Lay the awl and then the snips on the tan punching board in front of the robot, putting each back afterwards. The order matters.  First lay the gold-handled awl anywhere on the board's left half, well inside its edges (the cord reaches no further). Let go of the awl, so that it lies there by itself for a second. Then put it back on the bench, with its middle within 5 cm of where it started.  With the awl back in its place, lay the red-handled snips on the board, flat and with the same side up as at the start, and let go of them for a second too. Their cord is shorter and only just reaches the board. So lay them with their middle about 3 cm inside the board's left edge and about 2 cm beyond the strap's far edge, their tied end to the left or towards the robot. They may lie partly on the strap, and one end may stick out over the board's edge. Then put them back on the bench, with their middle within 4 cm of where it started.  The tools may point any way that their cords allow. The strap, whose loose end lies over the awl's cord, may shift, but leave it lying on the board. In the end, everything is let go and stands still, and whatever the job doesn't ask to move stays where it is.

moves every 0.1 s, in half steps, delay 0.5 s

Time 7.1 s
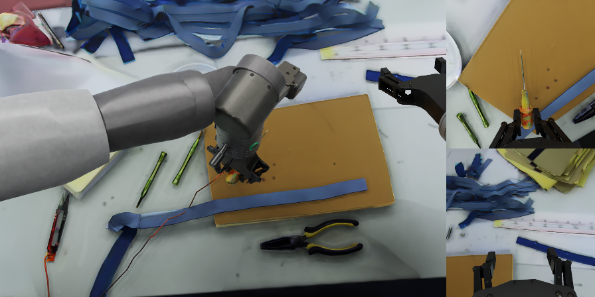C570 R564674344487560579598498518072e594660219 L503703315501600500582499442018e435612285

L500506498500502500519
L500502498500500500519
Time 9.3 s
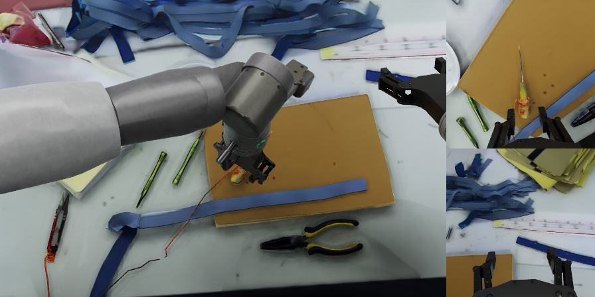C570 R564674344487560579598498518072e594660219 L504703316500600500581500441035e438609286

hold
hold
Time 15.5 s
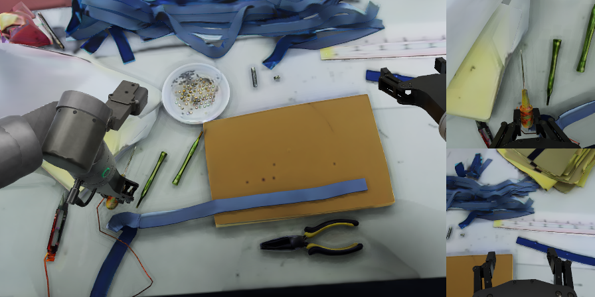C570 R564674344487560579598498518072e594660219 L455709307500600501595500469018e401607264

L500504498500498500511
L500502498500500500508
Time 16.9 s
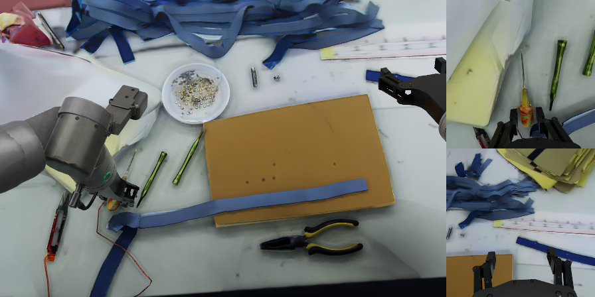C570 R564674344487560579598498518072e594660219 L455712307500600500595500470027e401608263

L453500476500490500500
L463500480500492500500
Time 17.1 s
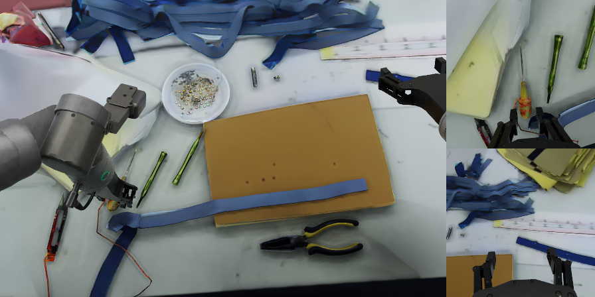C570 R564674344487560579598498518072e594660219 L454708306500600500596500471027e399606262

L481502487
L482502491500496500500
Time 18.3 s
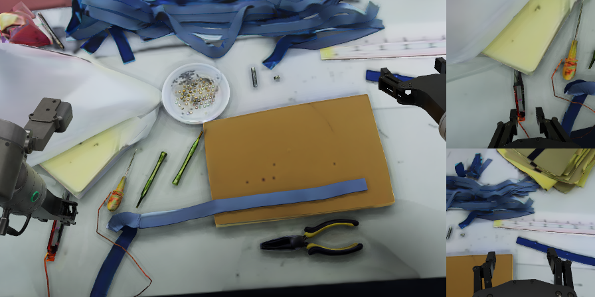C570 R564674344487560579598498518072e594660219 L435703297500600501599500485027e389602245

hold
hold
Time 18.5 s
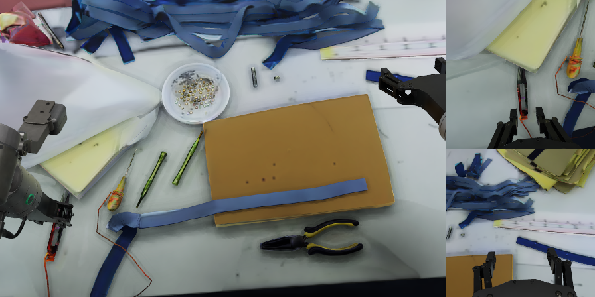C570 R564674344487560579598498518072e594660219 L433703296500600501599500487027e388602243

L500518508500504500500
L499536516500506500500
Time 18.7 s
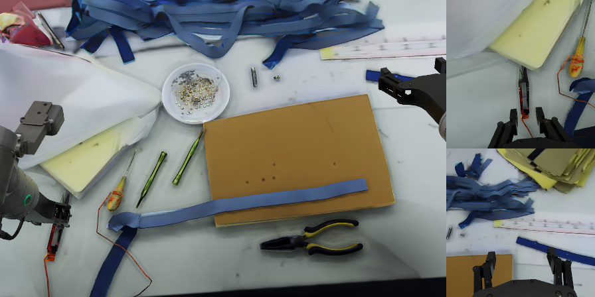C570 R564674344487560579598498518072e594660219 L433703296500600501599500487027e388602243

L500544508
L500544502
L500530500
L500516500
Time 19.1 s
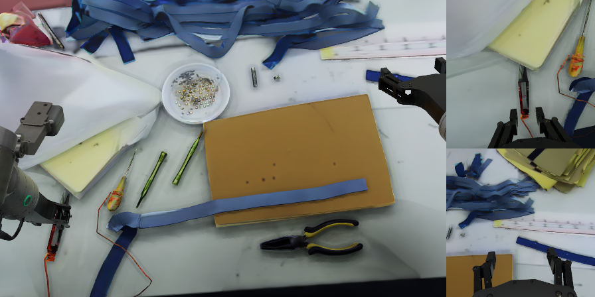C570 R564674344487560579598498518072e594660219 L433704296500600501599500486027e388602243

L500508502
L500506500
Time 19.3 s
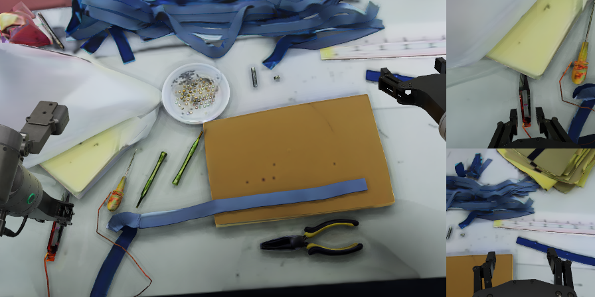C570 R564674344487560579598498518072e594660219 L433708298500600501599500484027e389603245

L500504500500500500478
L500504502500500500478
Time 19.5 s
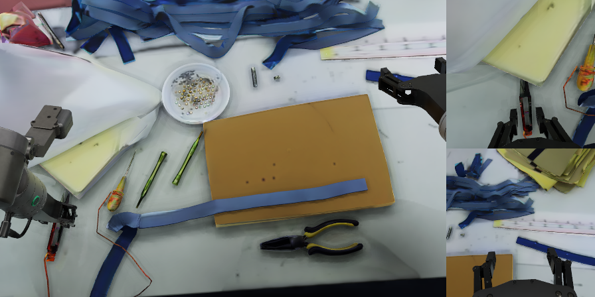C570 R564674344487560579598498518072e594660219 L433711298500600501599500484027e390604247

L500502502500500500488
L500502502500500500494
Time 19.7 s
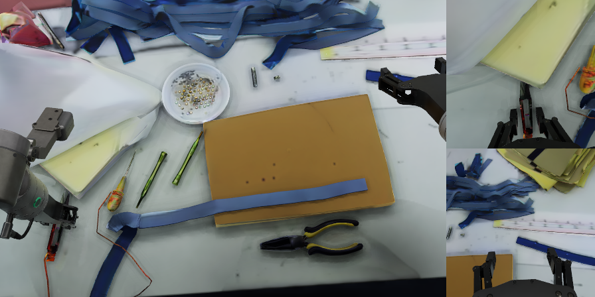C570 R564674344487560579598498518072e594660219 L433712298500600500599500484027e390605247

L500502498500500500494
L498500494500500500494
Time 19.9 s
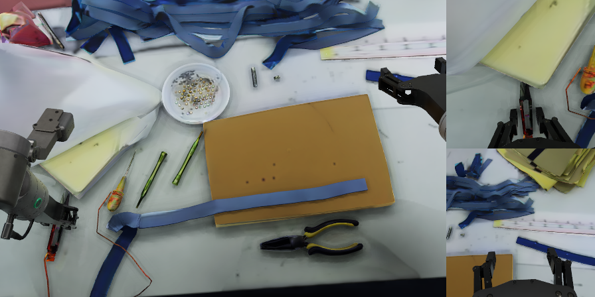C570 R564674344487560579598498518072e594660219 L433713298500600500599500484023e390605247

L498488492
L498478492
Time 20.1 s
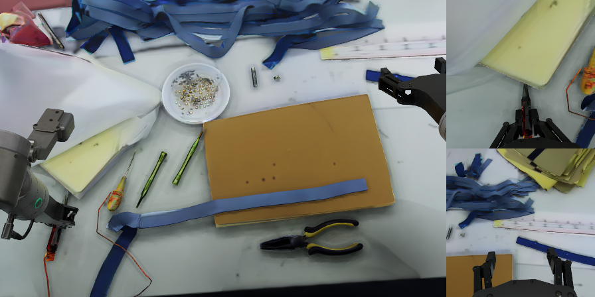C570 R564674344487560579598498518072e594660219 L433713298500600500599500484012e390605247

L500460498
L502446502
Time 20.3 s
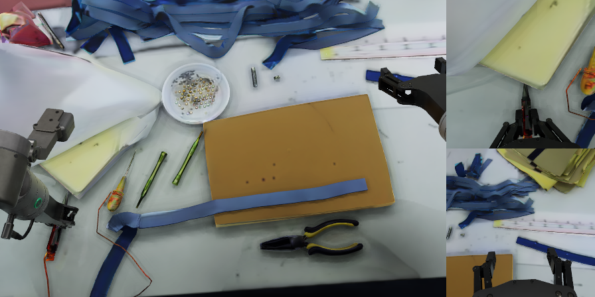C570 R564674344487560579598498518072e594660219 L433713298500600500599500484012e390605247

L502462508
L502486508
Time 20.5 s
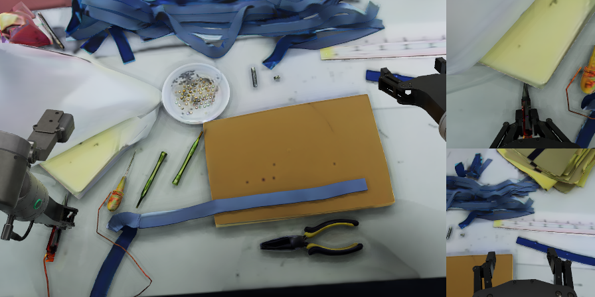C570 R564674344487560579598498518072e594660219 L433713297500600500599500484012e390605247

hold
hold
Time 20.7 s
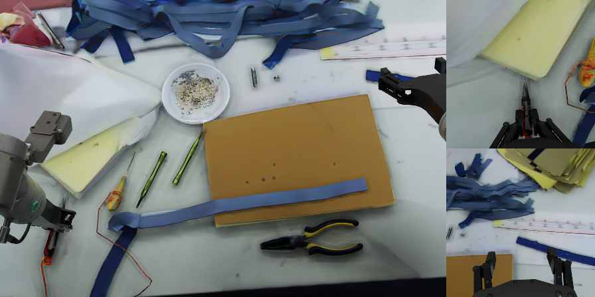C570 R564674344487560579598498518072e594660219 L433711296500600499599500484012e389604245

L528494505500512500490
L556490511500522500490
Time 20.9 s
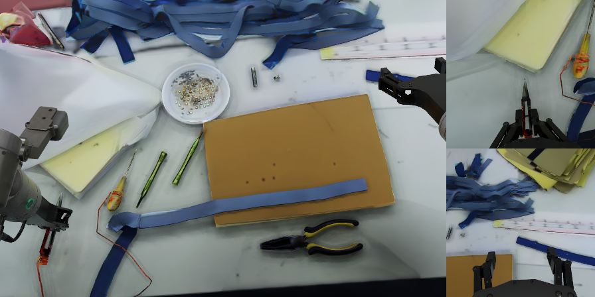C570 R564674344487560579598498518072e594660219 L433707295500600499599500484012e388603244

L575488514502530498490
L573488513502530498490
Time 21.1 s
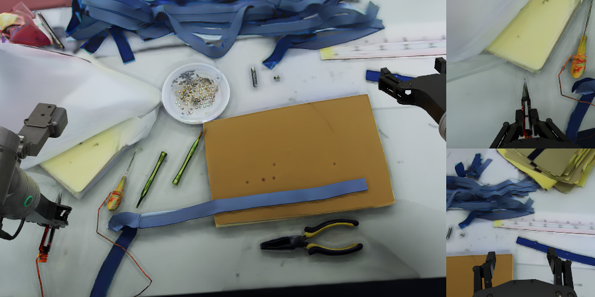C570 R564674344487560579598498518072e594660219 L433705296500600500599500484012e388602244

L562490509500524500490
L561490513500526500490
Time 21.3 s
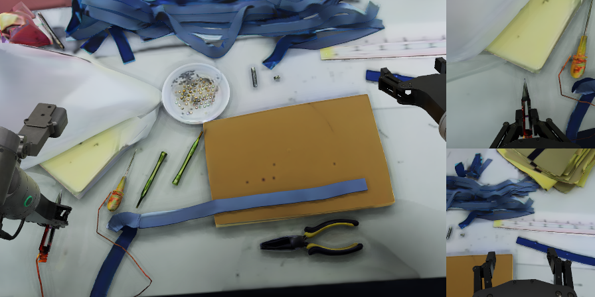C570 R564674344487560579598498518072e594660219 L433705296500600500598500483012e389602245

L569490515500530500490
L559492515502524500490
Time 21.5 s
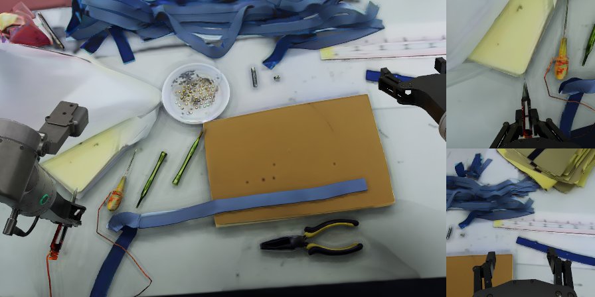C570 R564674344487560579598498518072e594660219 L440704297500600500597500474012e390603248

L557494515502522500490
L565494517500526500490e544490554
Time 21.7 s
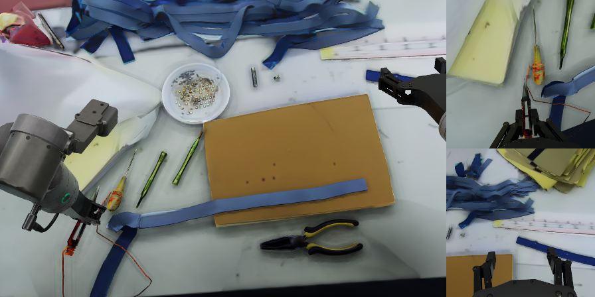C570 R564674344487560579598498518072e594660219 L447703298500600500593500465012e393603253

L559494517500524498490e544482550
L553496519502520500490
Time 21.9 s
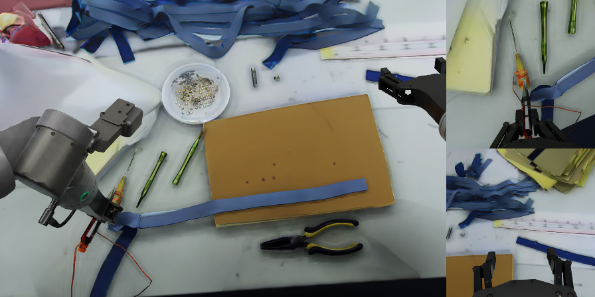C570 R564674344487560579598498518072e594660219 L453703299500600499589500455012e396604258

L559500521502518502490
L571498521500520500490
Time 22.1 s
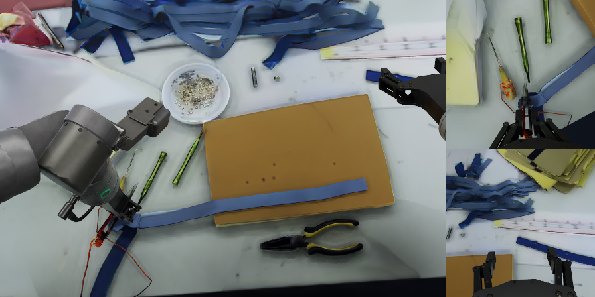C570 R564674344487560579598498518072e594660219 L459702300500600500585500448012e399604263

L543498514500512500490
L543502514500510500490e545480532
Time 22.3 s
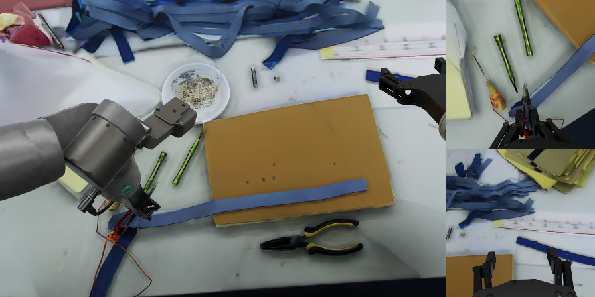C570 R564674344487560579598498518072e594660219 L466701301501600500580499440012e404603267

L557504519500516500490e562478541
L567502529504520502490
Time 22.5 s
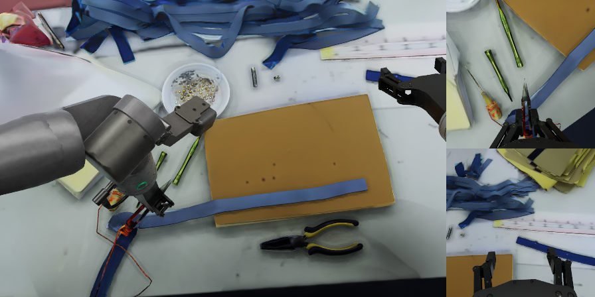C570 R564674344487560579598498518072e594660219 L470701303500600500577500436012e407602271

L537502518502512502490
L541506514500512500490
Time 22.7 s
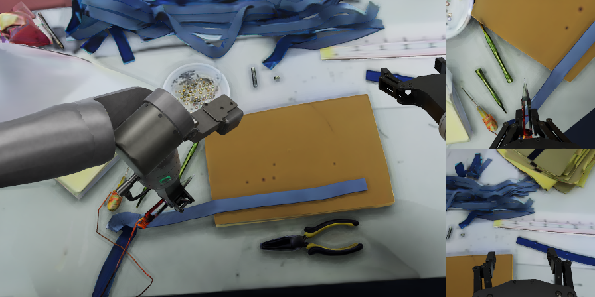C570 R564674344487560579598498518072e594660219 L478701305500600500572500430012e413603276

L555508521500516500490e563486525
L563508519500518498490e571478527
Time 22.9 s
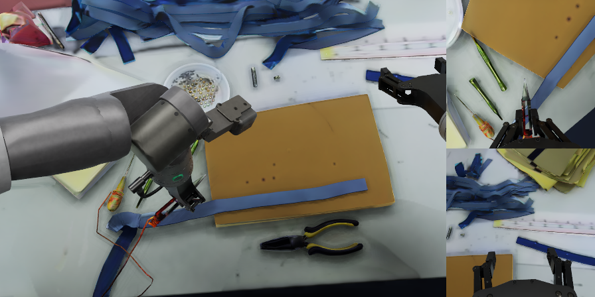C570 R564674344487560579598498518072e594660219 L483702306501600499568499427012e418602279

L529502519502510500490
L512518511
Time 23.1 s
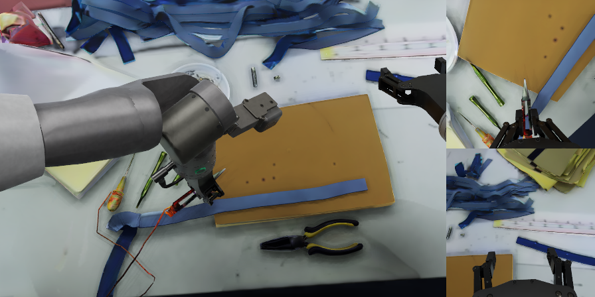C570 R564674344487560579598498518072e594660219 L488702308500600500564500423012e424601283

L510528506e532494507
L510528500e534486510
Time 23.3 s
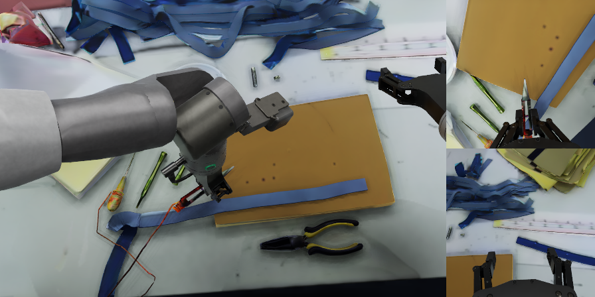C570 R564674344487560579598498518072e594660219 L493703309500600500560500420012e428601284

L500514506
L498508506
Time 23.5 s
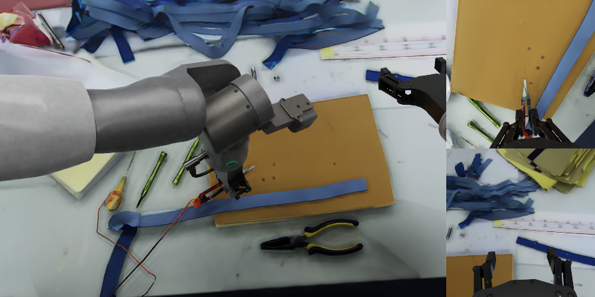C570 R564674344487560579598498518072e594660219 L498703311501600500555500416012e434599287

L502502502502502500514
L502500502500502500513e518478505
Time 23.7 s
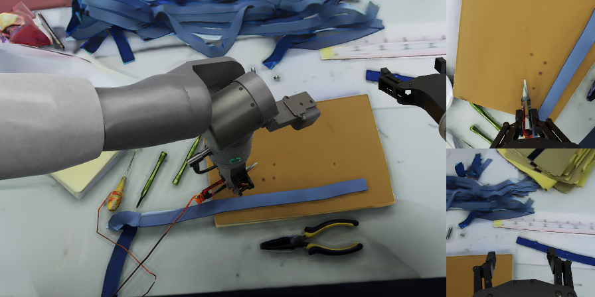C570 R564674344487560579598498518072e594660219 L500705312501600500555500416012e437599287

L502494500500500500510e518470505
L498488508
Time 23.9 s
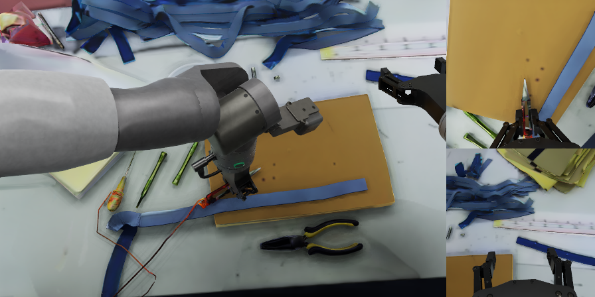C570 R564674344487560579598498518072e594660219 L501707311501600499555499416012e439598288

L500478504
L502470500
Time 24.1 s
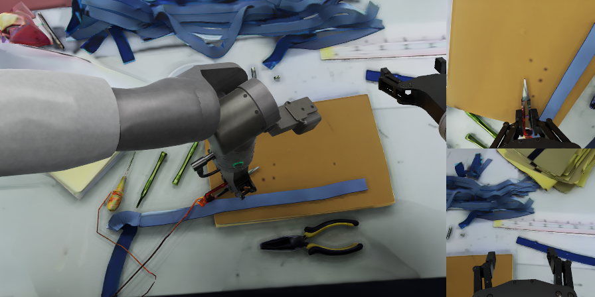C570 R564674344487560579598498518072e594660219 L500708312500600500555500416013e440598288

L500478502
L500492502e506484500
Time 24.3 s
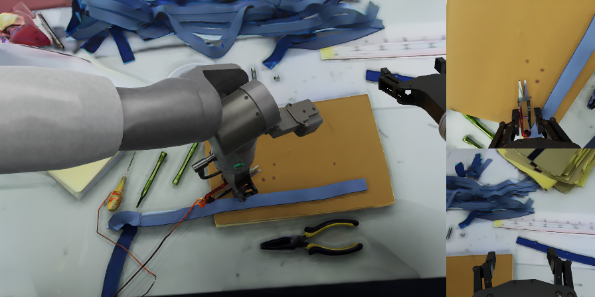C570 R564674344487560579598498518072e594660219 L501708312501600499554499416023e441596289

Le508488500
hold
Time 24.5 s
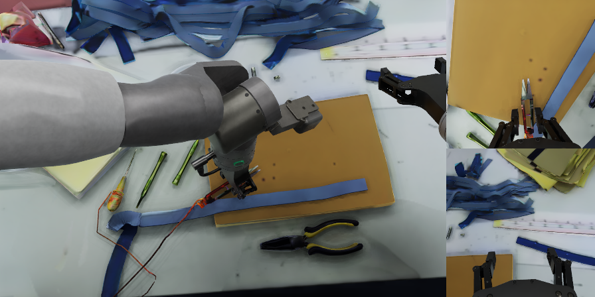C570 R564674344487560579598498518072e594660219 L500707312500600500554500416024e442594289

hold
hold
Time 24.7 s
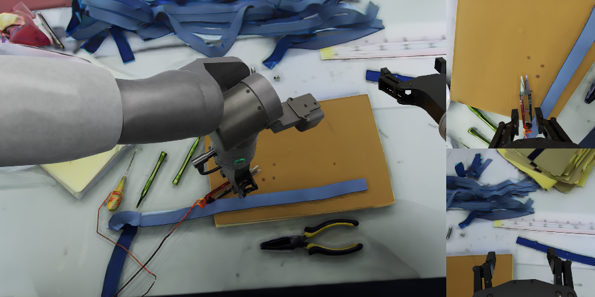C570 R564674344487560579598498518072e594660219 L500704312500600500554500416024e442592289

hold
L508516504
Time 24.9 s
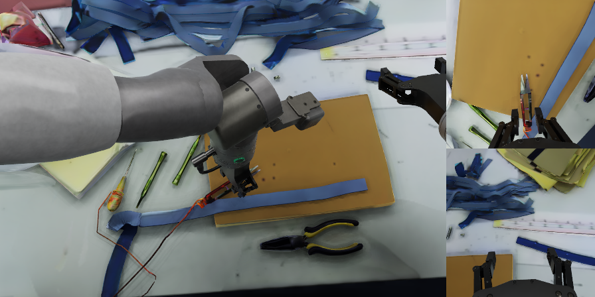C570 R564674344487560579598498518072e594660219 L500704312500600500554500416024e442591289

L514528507
L508526502
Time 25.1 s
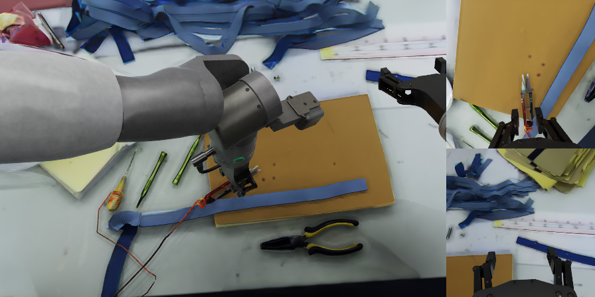C570 R564674344487560579598498518072e594660219 L500704312500600500554500416024e442590289

L502516500
L498512502
L498510502
L498506500
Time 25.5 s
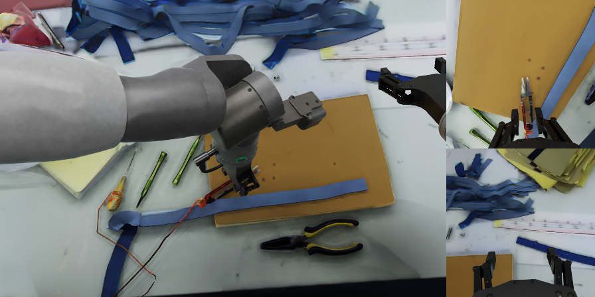C570 R564674344487560579598498518072e594660219 L501705313500600501554500416024e443591289

L500504500500500500482
L500504500500500500482
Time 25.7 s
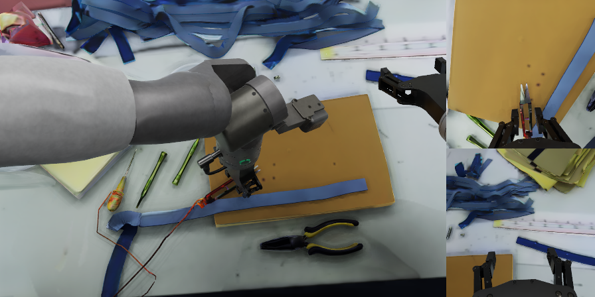C570 R564674344487560579598498518072e594660219 L502707313500600500554500416024e445593289

L500504502500500500489
L498504502500500500495
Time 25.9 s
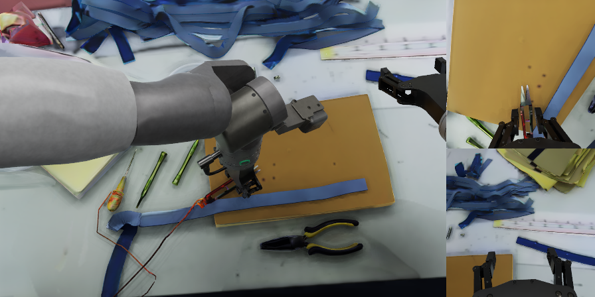C570 R564674344487560579598498518072e594660219 L502708313500600500554500416024e445594289

L498498500500500500495
L498492500500500502495
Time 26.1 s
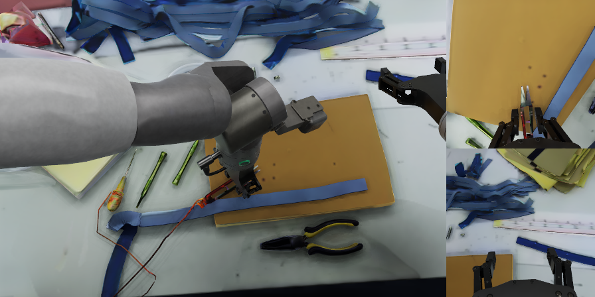C570 R564674344487560579598498518072e594660219 L502708313500600500554500416020e445594289

L498478500
L500468502
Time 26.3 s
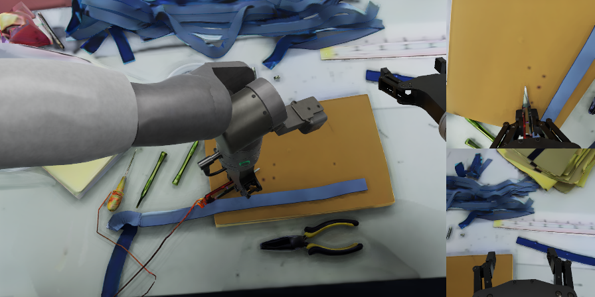C570 R564674344487560579598498518072e594660219 L502709313501600500554500416012e445594289

L500476504
L498490504
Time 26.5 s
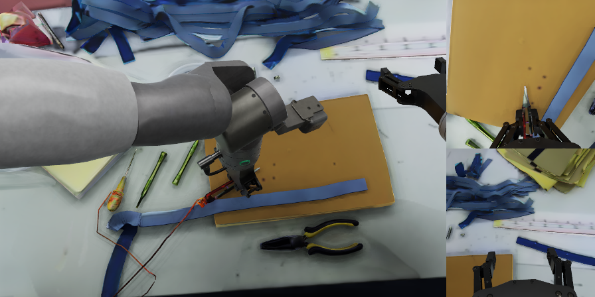C570 R564674344487560579598498518072e594660219 L502709313501600500554500416012e445594289

hold
hold
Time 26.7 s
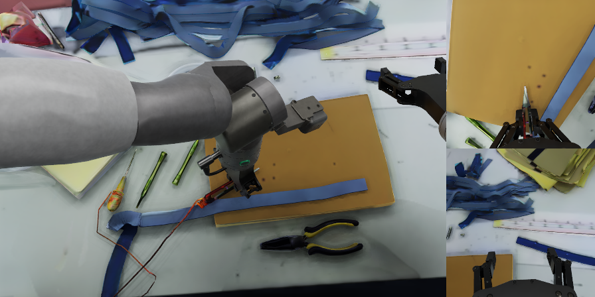C570 R564674344487560579598498518072e594660219 L502708313500600500554500416012e445593289

hold
hold
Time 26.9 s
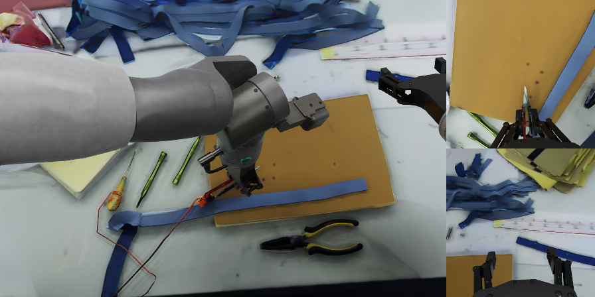C570 R564674344487560579598498518072e594660219 L502705313500600500554500416012e445592289

hold
L472496491500492500490
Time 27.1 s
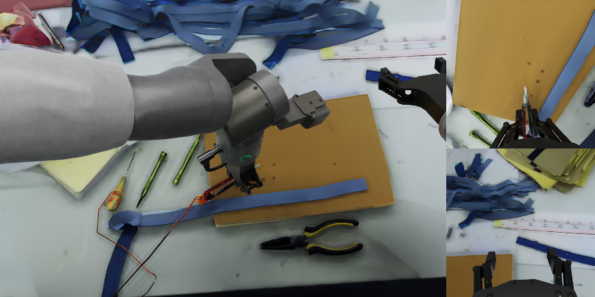C570 R564674344487560579598498518072e594660219 L502704313500600500554500416012e444591289

L445492481500484500490
L455496488500488500490
L457496488500488500490
L443494483500484500490
